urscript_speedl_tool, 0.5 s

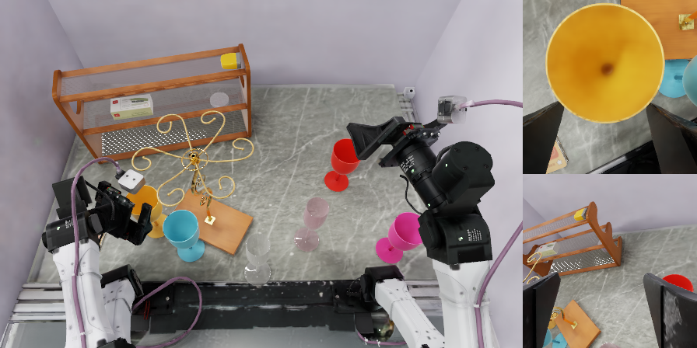R 218 523 420, -35 -1 94, 85 42 32, 90. L -303 816 357, 32 72 62, 88 0 -47, 89. Camera 949, 1 86 51, 100 -2 0

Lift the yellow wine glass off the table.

speedl(in_tool([0.000, 0.000, 0.000, 0.00, 0.00, 0.00]), a=5) # right
rq_move(0) # right
speedl(in_tool([0.025, 0.001, 0.026, -0.11, 0.01, 0.11]), a=5) # left
rq_move(2) # left
